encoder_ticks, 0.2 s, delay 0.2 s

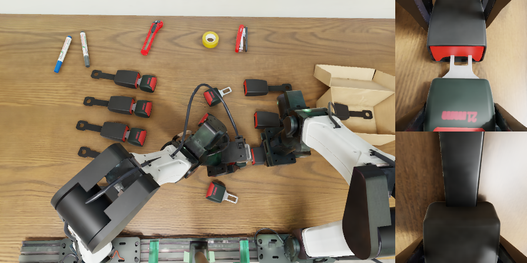R joints 5 96 51 -45 -10 87, 253 -199 22, -4 17 -98, -99 -12 2, 49. L joints -47 111 50 12 28 30, 242 -108 17, 6 -72 -69, -100 -8 -1, 51. Camera 60 28 788, 33 -4 -94, -2 -100 3
2110,3143,2623,1531,1934,3037,49,1519,3312,2613,2179,2364,2387,51

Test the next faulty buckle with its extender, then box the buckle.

2113,3143,2621,1532,1911,3036,6,1503,3326,2640,2189,2366,2360,9
